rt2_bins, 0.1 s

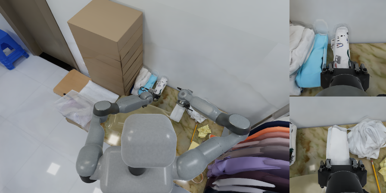R 519 -350 123, 27 -16 -95, -53 -85 -1, 61. L 674 -149 69, 63 -35 -69, -48 -88 1, 59. Camera -103 -16 1359, 50 -2 -87, 0 -100 2

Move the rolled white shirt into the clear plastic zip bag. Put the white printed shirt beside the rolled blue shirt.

0 117 131 127 128 128 126 196 128 128 121 128 128 128 203
